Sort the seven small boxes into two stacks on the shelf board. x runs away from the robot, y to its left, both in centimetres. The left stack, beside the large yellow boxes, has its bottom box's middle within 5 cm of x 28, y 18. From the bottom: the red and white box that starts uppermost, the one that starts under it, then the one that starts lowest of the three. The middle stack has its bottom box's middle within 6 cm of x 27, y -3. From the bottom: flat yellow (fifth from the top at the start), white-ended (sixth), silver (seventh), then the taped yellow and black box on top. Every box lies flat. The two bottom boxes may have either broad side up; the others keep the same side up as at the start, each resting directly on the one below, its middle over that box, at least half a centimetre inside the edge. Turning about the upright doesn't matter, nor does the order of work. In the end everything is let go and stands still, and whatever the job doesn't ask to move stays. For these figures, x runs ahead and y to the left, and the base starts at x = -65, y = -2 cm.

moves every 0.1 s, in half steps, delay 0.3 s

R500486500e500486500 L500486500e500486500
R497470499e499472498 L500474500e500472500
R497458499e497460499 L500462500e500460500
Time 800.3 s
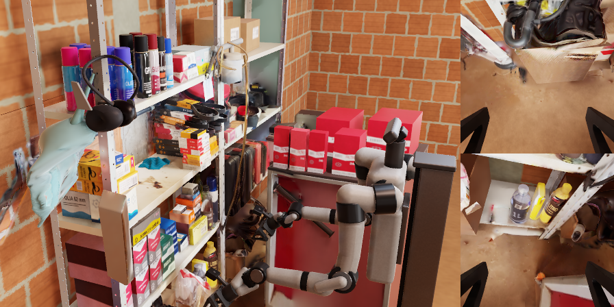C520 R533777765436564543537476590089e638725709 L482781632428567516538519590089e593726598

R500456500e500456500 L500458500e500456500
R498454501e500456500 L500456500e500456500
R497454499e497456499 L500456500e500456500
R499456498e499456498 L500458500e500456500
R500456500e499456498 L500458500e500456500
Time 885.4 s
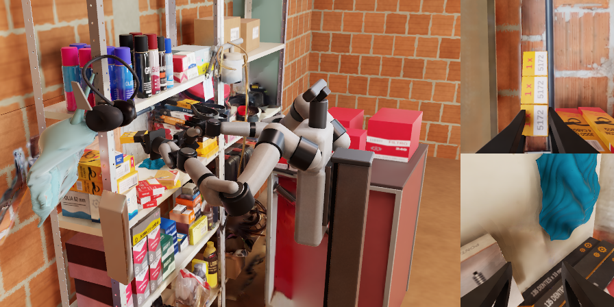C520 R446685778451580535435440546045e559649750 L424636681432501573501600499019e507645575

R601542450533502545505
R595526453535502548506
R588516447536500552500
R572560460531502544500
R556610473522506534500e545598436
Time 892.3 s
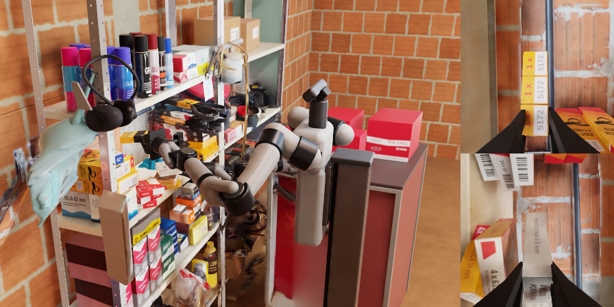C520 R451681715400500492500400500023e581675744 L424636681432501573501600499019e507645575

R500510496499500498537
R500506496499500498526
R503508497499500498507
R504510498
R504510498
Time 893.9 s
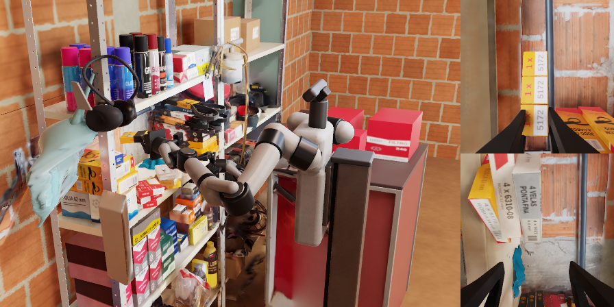C520 R463683733400503505498400502059e594671748 L424636680432501573501600499019e507645575

R526486597500520494500e523478508 L561560607503500501490
R520494572500516496500e518496501 L561564603503494501490
R513512533498508494500 L565570592502486499490
R506514510496502495500 L571576586502482499490
R504508505 L575582573502478499490
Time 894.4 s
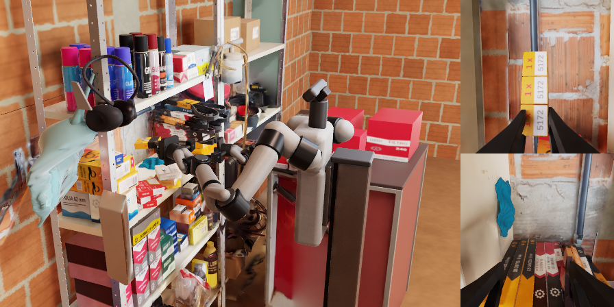C520 R471676767404506528494400501059e601660755 L435649700431501572500600499019e504656587

R502504504 L574586565502476499490
R502504504e504510494 L561566551504480498490
R502502504e504512494 L546542540504484500490
R502502499 L521510520503492503490
R500500494 L511494511
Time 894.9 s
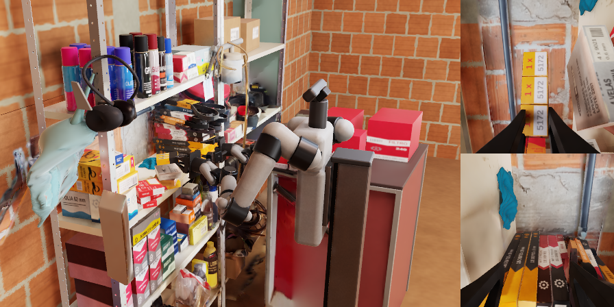C520 R472677769405508530493400503059e602661754 L452672717419502558501600498019e506671608

L503492501
L503494501
L503494501
L503494501
L503492501
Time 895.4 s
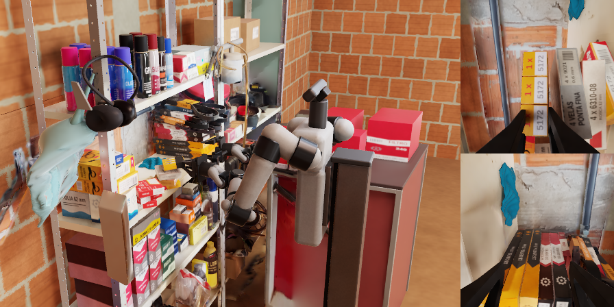C520 R472678770405509531492400503059e603661754 L455676721416502554501600499019e509675616

L503494501
L500494500
L500496500
hold
hold
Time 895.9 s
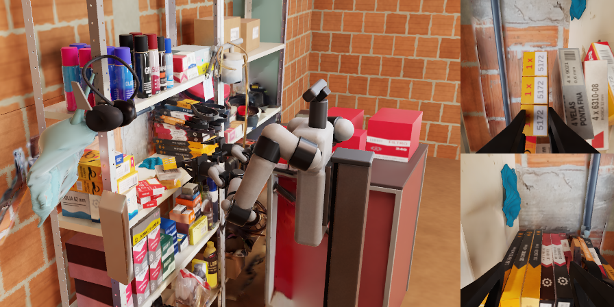C520 R472678770405509531491400503059e603662754 L456675721416501554501600500019e509675616

hold
L502508499
L503518497
L503528497
L503534497
L501524497499500498540
L500512500499500498540
L497506499499498498531
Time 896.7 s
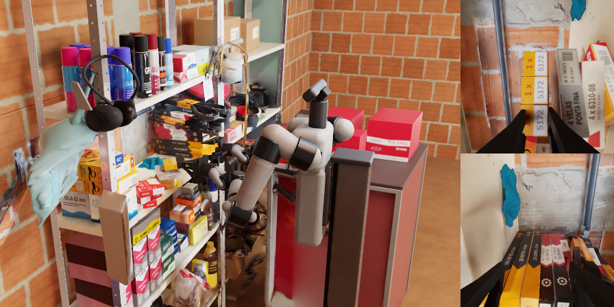C520 R472678770405509531492400503059e603662754 L456677721416499554499600501019e510676615

L497508499499498498511
L497510499
L498508501
L497506499
L497504499
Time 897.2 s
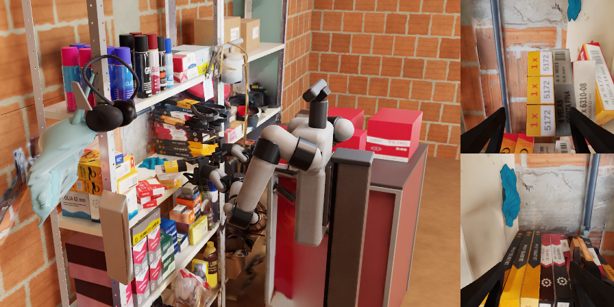C520 R472678770405509531492400503059e603662754 L457678721416499554499600501058e511677615

L520506485
L544506471
L561508464
L557510464
L531504475
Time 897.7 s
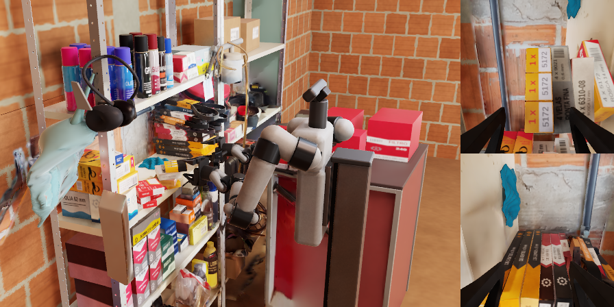C520 R472678770405509531492400503059e603662754 L457679720415499553499600501058e511678615

L511504489
hold
hold
hold
hold
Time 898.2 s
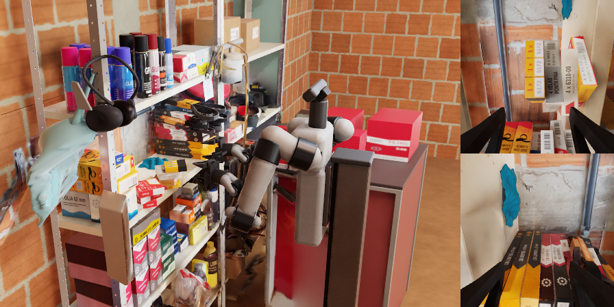C520 R472678770405509531492400503059e603662754 L467680714416499554499600501058e513678609

hold
hold
hold
hold
hold
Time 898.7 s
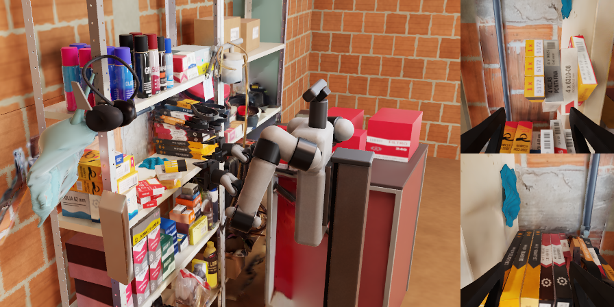C520 R472678770405509531492400503059e603662754 L467680714416499554499600501058e513678609

hold
hold
hold
hold
hold
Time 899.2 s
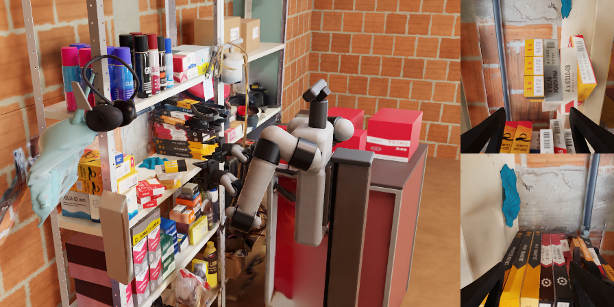C520 R472678770405509531492400503059e603662754 L467680714416499554499600500058e513678609

done
